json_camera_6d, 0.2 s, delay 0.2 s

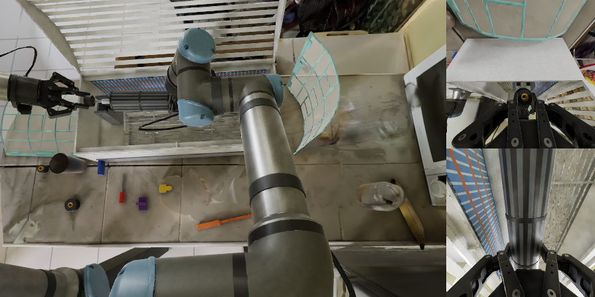R -164 -151 795, -35 22 91, 4 98 -22, 64. L -422 -147 762, 82 8 57, -5 -98 21, 34. Camera 852, -5 -21 -98
{"right": {"position": [-0.164, -0.151, 0.795], "rotation": [0.937, 0.037, 0.346, 0.041, 0.976, -0.216], "gripper": 0.064}, "left": {"position": [-0.422, -0.147, 0.762], "rotation": [-0.572, 0.203, 0.795, -0.050, -0.976, 0.213], "gripper": 0.034}}

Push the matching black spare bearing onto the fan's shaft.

{"right": {"position": [-0.164, -0.151, 0.795], "rotation": [0.937, 0.036, 0.347, 0.042, 0.976, -0.216], "gripper": 0.025}, "left": {"position": [-0.410, -0.146, 0.763], "rotation": [-0.571, 0.203, 0.795, -0.049, -0.976, 0.214], "gripper": 0.000}}
